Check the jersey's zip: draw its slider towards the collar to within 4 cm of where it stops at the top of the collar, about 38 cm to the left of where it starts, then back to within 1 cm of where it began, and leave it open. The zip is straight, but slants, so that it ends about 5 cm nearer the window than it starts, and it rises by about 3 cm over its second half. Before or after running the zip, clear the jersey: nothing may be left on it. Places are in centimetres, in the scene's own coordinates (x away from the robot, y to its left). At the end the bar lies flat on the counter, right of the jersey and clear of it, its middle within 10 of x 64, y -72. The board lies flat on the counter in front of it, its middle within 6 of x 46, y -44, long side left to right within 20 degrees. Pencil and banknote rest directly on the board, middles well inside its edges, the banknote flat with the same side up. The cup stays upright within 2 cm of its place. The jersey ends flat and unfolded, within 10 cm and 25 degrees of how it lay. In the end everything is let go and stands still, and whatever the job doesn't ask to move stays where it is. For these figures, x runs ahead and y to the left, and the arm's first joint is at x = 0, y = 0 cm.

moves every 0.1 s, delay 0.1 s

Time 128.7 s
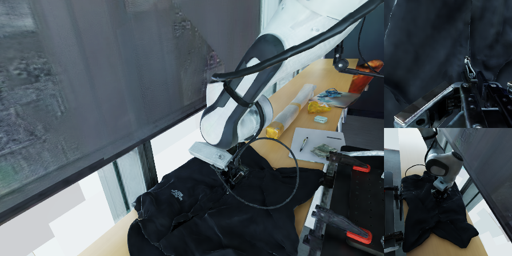C525 R522617393504600501432502573015e576475324

R537502526499499505490
R535503525499499505490
R533504523499499504490
R525504515499499504490
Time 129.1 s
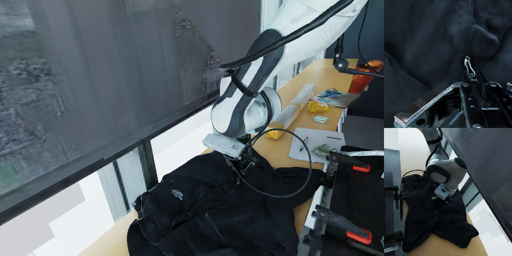C525 R532616402504600500432502573015e578472330

R521504511500499504490e510490519
R517504507500499505490e509490517
R514503505500499505490
R513502504500499504490
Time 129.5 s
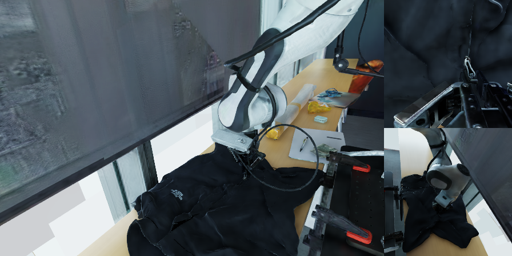C525 R539617409503600500432502573015e580472335

R508501499500499504490
R506501498500499504490
R506500497500499504490
R507500498500499504490
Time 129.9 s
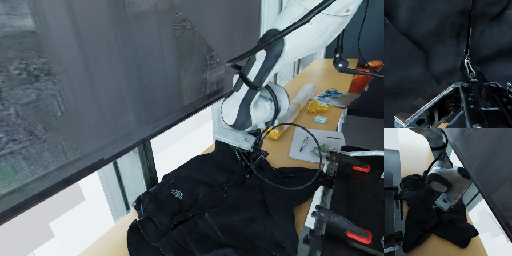C525 R541617411503600500432502573015e580472337

R508499499500499504490
R509499500500499504490
R507499499500499504490
R507498498500499503526
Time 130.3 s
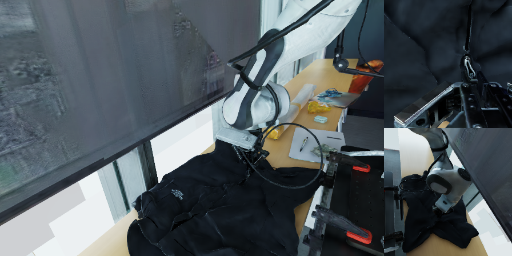C525 R542617412503600500432502573015e581472338

R507498498500499503526
R506498497500499503526
R505499495500499503517
R504499493500499503508
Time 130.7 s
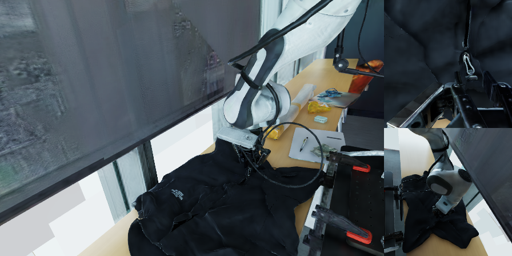C525 R543617414503600500432502573037e581472338

R502499491499499503500
R501498491499500503500
R500496493
R499496496
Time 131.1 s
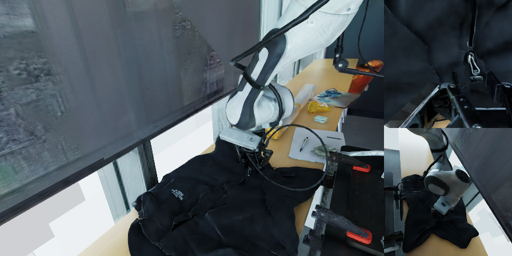C525 R544618412501600501431500572041e582471339

R500498499
R500500500
R500502501
R500502501
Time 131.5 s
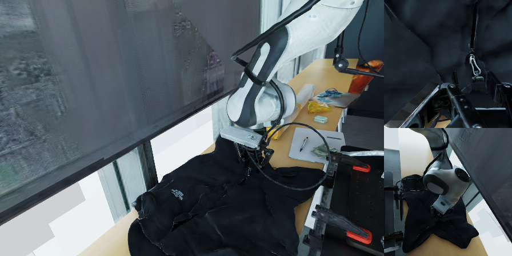C525 R544616411500600500431500573041e583469339

R500502501
R500502501
R500502501
R500502501
R500502501
R500502501
R500502501
R500502501
R499502501
R499502502
R499501502
R498501502
R498500502
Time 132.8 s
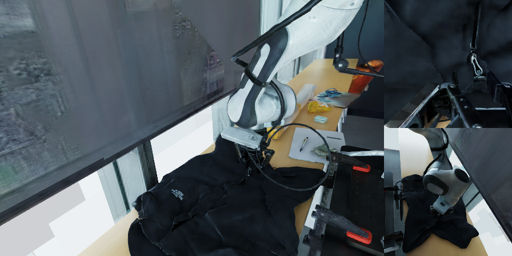C525 R544617411500600500431500573041e582469339

R498500501
R498478501500500500540
R499455501500500500540
R500434500500500500540
R502418494498500499537
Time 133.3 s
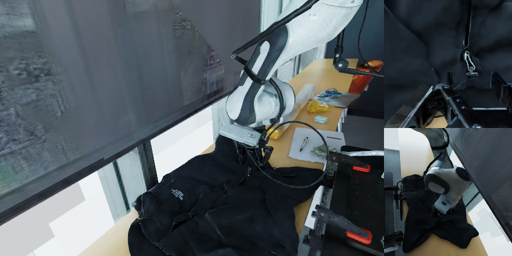C525 R543613414499600502431498572057e583467338

R507434487497501498528
R512456483496501498519
R515479483496502497511
R517493485496502496500
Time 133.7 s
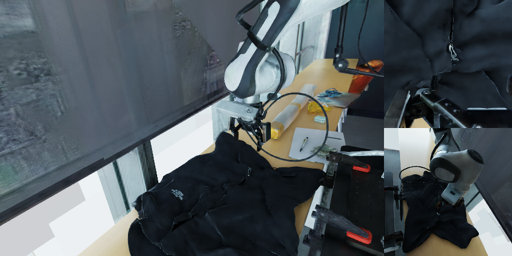C525 R540596415496600503430495572088e588458334

R516497488497501496500
R514496489497501496500
R510494491498501497500
R505493494
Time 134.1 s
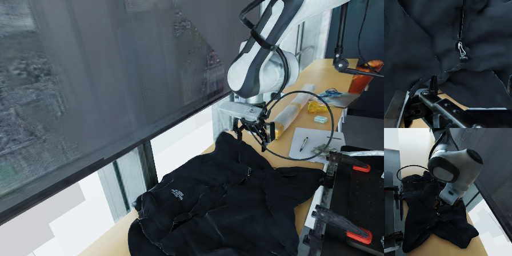C525 R543596413499600501431499572089e589457333

R501494496
R500496498
hold
hold
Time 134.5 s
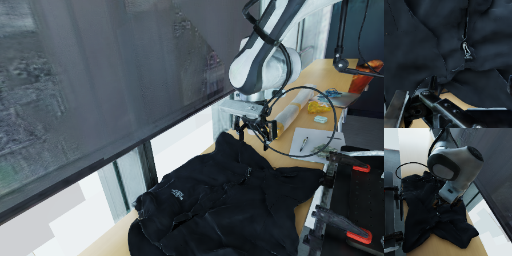C525 R544594411500600500431500573089e590455332

R500502502
R499502502
R499502502
R499502502
R499502502
R499502502
R499502502
R499502502
R499502502
R499502502
R499502502
R499501502
R498501502
R498500502
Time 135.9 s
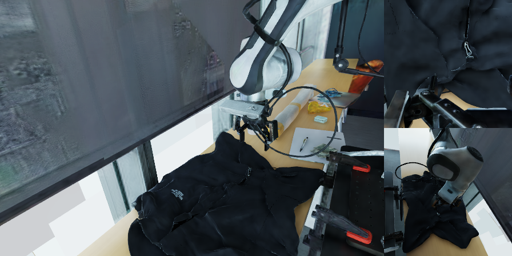C525 R544594411501600500431501573089e590455332

R498500502
R498500501
hold
hold
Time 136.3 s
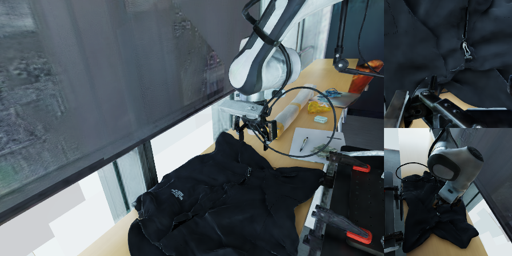C525 R544594411500600500431500572089e590455332

done
